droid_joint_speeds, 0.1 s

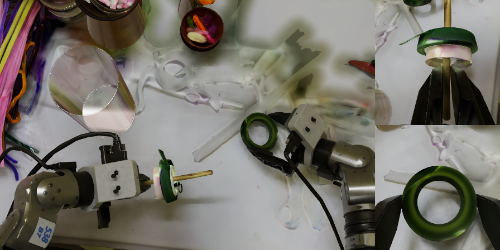R joints -25 -36 13 29 23 9 60, 288 -135 40, 35 79 -51, 81 -53 -25, 71. L joints -14 53 -8 -43 -16 52 -58, 193 66 124, 12 -74 -66, -99 -17 2, 7. Camera 166 15 864, 16 -2 -99, 2 -100 2

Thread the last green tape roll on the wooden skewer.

[0.48, 0.13, -0.07, -0.45, 0.90, 0.11, 0.28, 0.63, 0.00, 0.00, 0.00, 0.00, 0.00, 0.00, 0.00, 1.00]
